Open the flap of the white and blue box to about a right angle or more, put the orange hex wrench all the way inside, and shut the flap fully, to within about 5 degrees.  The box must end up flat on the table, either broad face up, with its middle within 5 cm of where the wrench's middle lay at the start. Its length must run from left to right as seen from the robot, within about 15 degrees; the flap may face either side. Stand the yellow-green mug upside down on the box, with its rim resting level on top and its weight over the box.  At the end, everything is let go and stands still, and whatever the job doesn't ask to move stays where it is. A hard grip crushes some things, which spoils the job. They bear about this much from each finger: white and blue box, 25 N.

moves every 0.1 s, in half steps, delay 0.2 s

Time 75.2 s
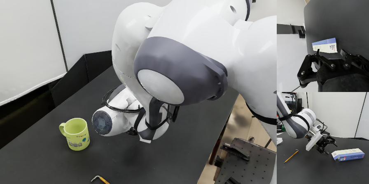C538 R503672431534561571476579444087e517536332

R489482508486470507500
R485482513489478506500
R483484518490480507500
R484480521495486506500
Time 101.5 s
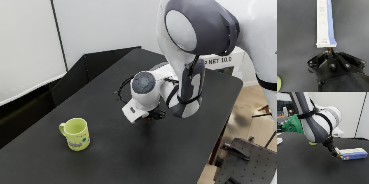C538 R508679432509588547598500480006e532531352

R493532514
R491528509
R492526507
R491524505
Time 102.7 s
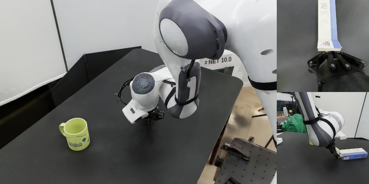C538 R507684435509589546598500482011e530535356

R502496496
R504496497
R504496497
R504496497
R504496497
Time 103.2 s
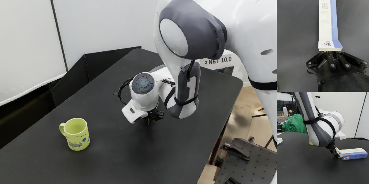C538 R507684435508589546598500482017e530535356

R502496496
R502498496
R502498496503500499500
R502496496508500497500
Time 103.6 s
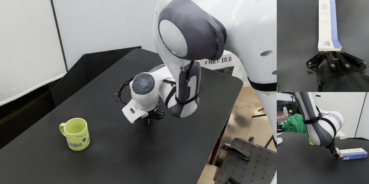C538 R507683435508588547598500482017e530535355

R502496496515500496500
R500498496520500496500
R498502499525502494500
R497504505531502495500
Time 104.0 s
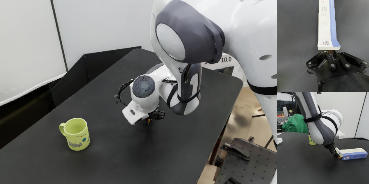C538 R508682434508586550598500483017e528535352

R496502514539502492500
R494500517546500491500
R491500514553500491500
R493500506555500491500
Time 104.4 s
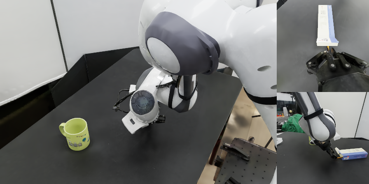C538 R508682433511578561598500482017e523536346

R494502499555500491500
R495500497553500490500
R497500501541500493500e464536472
R501500503531502495500e474528485
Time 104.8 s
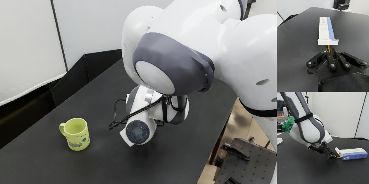C538 R507682434514560579598500483017e516540340

R505500504520504496500
R508498506512506497500
R506496505508506497500
R505496503505506498500
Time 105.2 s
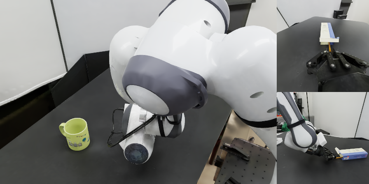C538 R506682433513548587599501485017e512544336

R504498502505506498500
hold
hold
R505502503
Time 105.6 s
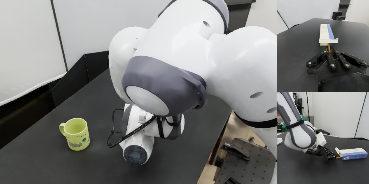C538 R507682434515546588599501483017e512544335

R505502504
R505500504
hold
R495498502
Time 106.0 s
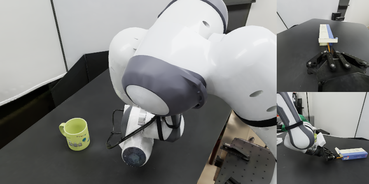C538 R508682434516545588598500482017e512544336

R493498501
R494498499
R496498500
hold
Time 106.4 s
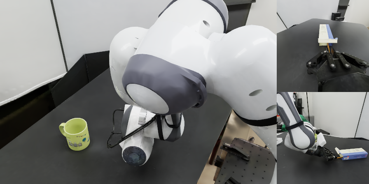C538 R507682434516545588598500482017e512545336

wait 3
R501502498
R501506498
R502510496
R502512496
R502512496
R504512497
R504510500
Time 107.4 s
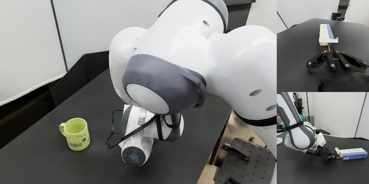C538 R507682434516545588598500482017e512545336

R504510500
R506510501500500500483
R506510501500500500483
R504510500500500500486
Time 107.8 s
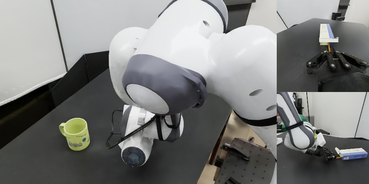C538 R507682433516546588598500482014e512545336

R502508501500500500495
R500506500
R500506500
R500506500
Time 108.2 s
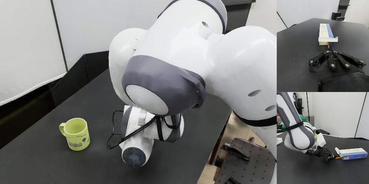C538 R507683433516546588598499482000e511545337

R500506500
R500506500
R500506500
R500506500
R500500504
R502496510
R503494526
R506494545
R506494558
R504494566
R503494559
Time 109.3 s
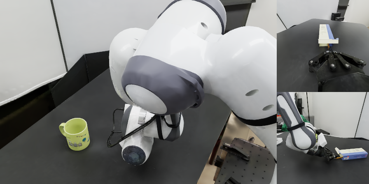C538 R508683436517545588598500481000e512546338

R502496547
R500498538496496500500
R499500530496494500500
R499502530496494500500
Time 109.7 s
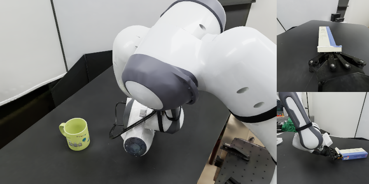C538 R509682445517544588598501480000e512548342

R499504530496496500500
R499504522496496500500
R496504514494496499500
R495502506494496499500
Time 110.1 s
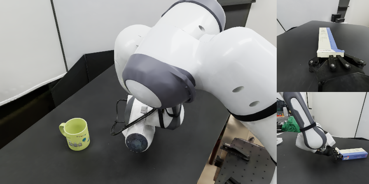C538 R510682449517543588598501481000e512549344

R496502505494496499500
R496502505494496499500
R496502505494496499500
R496502505496496500500
R496502503
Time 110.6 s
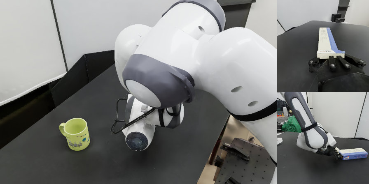C538 R510682449517544588598501481000e512549345

R496502503496496498515
R496502503496496498515
R496502503496498498512
R496496503
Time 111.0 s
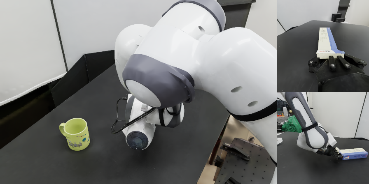C538 R510682450516545588598501481007e512549345

R496490505
R496488503
R498490499
R499492497
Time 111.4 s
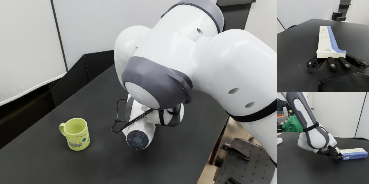C538 R510684450516546587598500482015e512550345

R500492496
R500492496
R500492496
R497492483
R495490469
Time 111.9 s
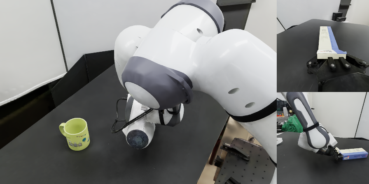C538 R510683450516546588598500482015e512550345

R494484451
R498480439
R502480448
R505474452
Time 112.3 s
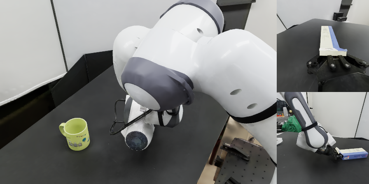C538 R507683447515546587599500484015e512549343

R511472459504504500500
R512470464504506500500
R513470467504506500500
R514470471504506500500
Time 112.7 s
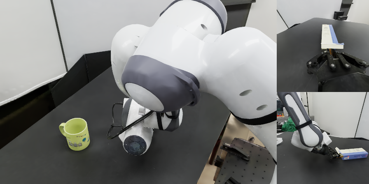C538 R506682441513548587599500485015e512546340

R513472473505506498500
R514474475507506499500
R514474475507504499500
R512476479507504499500
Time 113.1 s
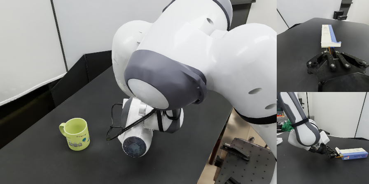C538 R505680437514548587599501484015e513543337

R514480484505504498500
R514482489505506498500
R514484493505506498500
R514484493507506499500
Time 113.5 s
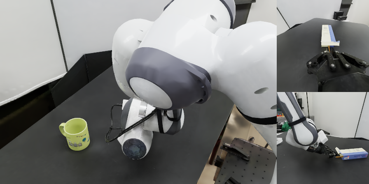C538 R505679435513548587599500485015e513542336

R513484495507506499500
R511488494504504500500
R505492494
R502496496
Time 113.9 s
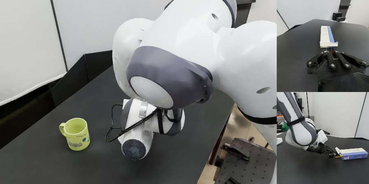C538 R506678435515546587599500483015e514541336

hold
hold
hold
hold
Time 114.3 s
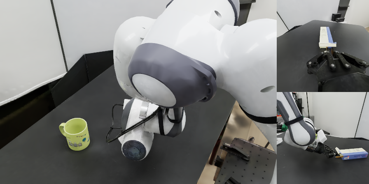C538 R507676434516546588598500482015e514540335

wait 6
R502512505500500500505
R500522509500500500505
R500522509
R499526513
R495528515
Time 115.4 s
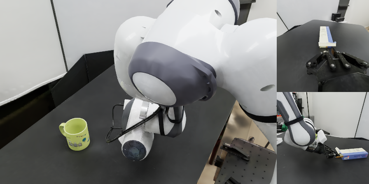C538 R507677434516546587598500482020e514540336

R493526514
R491526514
R491526514
R491526514
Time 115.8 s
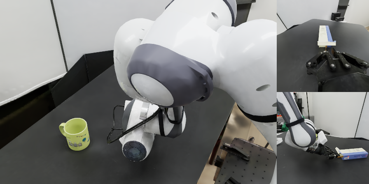C538 R508679435517546587598500481020e514542337

R492528512
R492528512
R492528512
R492524512
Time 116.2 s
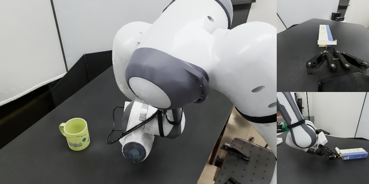C538 R508681435517546587598499482020e513543338

R493520510
R493518510
R491516509
R491516509
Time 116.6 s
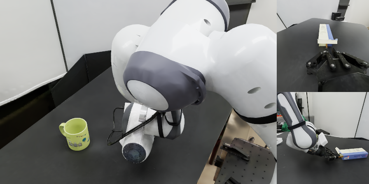C538 R508682436517546587598499482020e512545338

R492516507
R495514506
R496512505
R496508503
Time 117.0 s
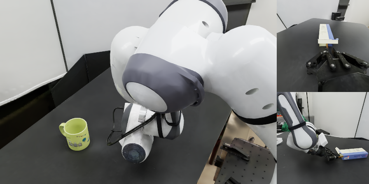C538 R508683436517546587598500481020e512546338

R495502502
R496498500
R498496499
R499496497
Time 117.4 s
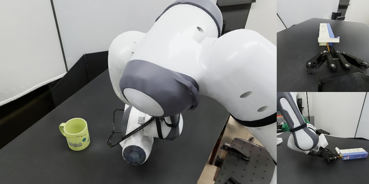C538 R507684437516545588598501482020e511548338

R501496498
R502496496
R502496496
R502496496
R502496496
R502496496
R502496496498500499480
R501496498498500499480
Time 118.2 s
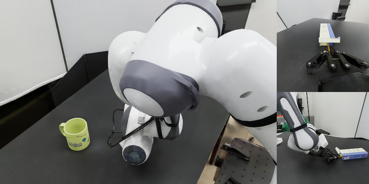C538 R507684437515545588598501482020e511548338

R501496498500500500483
R503496499500500500492
R504496500501500498493
R504498500501500498493
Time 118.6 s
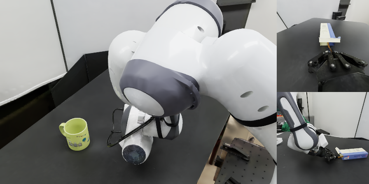C538 R507684437515546588598501482007e511547338

R503498499501500498493
hold
hold
hold
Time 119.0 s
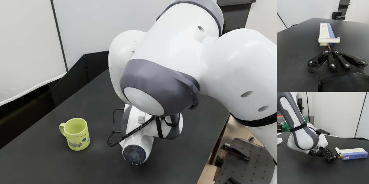C538 R507684437515546588598500482007e511547338

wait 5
R503494504
R502490505
R504488520
R505490531
R506494543
R506500549
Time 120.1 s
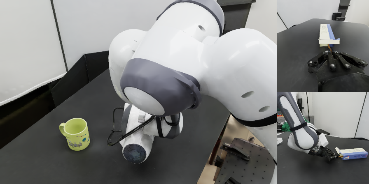C538 R507683438516545588598500482007e511547338

R501506540
R499512539
R498516537
R495518531
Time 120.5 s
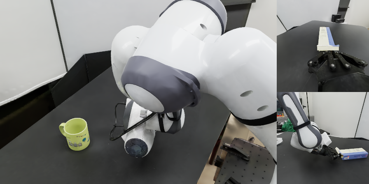C538 R509680443516544589598500482007e512546339

R495520531
R495522531
R495522531
R495524533
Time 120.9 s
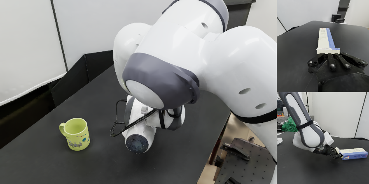C538 R510680445516544588598500482007e512546341

R496524536
R498526537
R496526531
R495526524
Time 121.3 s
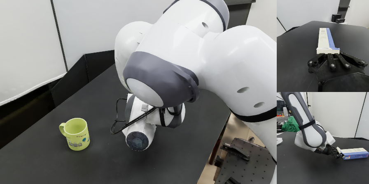C538 R510680448516544588598500482007e513547342

R493524519
R492524516
R492524516
R494524517
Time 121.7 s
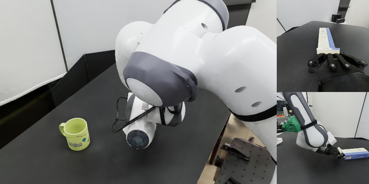C538 R510680449517544588598500482007e513547343

R495522515
R497518512
R497512505
R496506500
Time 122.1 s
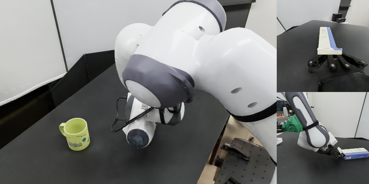C538 R510682451516545588598500482007e512549344

R495500496
R496498494
R498496495
R502496496
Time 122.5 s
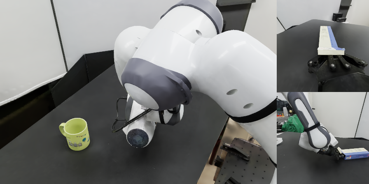C538 R510683452516545588598499483007e512551345

R502496496
R502496496
R502496496
R504494497
R504494497
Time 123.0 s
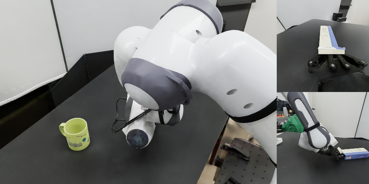C538 R509683451516545588598500483007e512551345

R504490497
R504486497
R504486502
R506488505
R508490511
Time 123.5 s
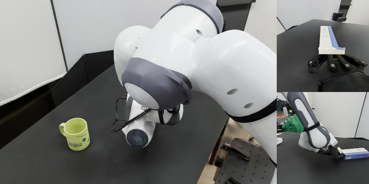C538 R509683451515545588598501483007e512551345

R509492513
R509494518
R506496520
R503496517
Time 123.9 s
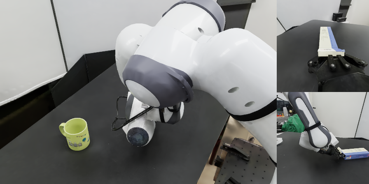C538 R510682452516545588598501482007e512550346

R499496513
R496498509
R495498506
R495498506
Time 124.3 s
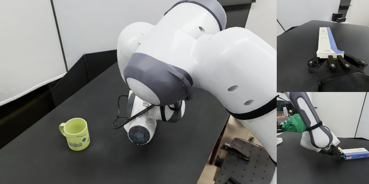C538 R511682454516545588598501482007e513550347

R495500506
R497500505
R498500504
R500500504498500499514
R501500503499500497509
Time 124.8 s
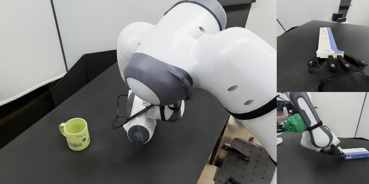C538 R510682454516545588598501482007e513550347

R501502503499500497509
hold
hold
hold
